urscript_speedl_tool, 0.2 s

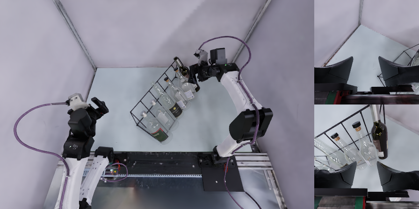R 203 621 543, -47 67 58, 84 13 52, 69. L -329 591 342, -29 25 92, 90 -25 35, 86. Camera 856, -2 86 51, 100 2 0

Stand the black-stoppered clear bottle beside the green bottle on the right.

speedl(in_tool([0.068, 0.026, 0.092, 0.25, -0.14, -0.45]), a=5) # right
rq_move(66) # right
speedl(in_tool([0.000, 0.000, 0.000, 0.00, 0.00, 0.00]), a=5) # left
rq_move(0) # left
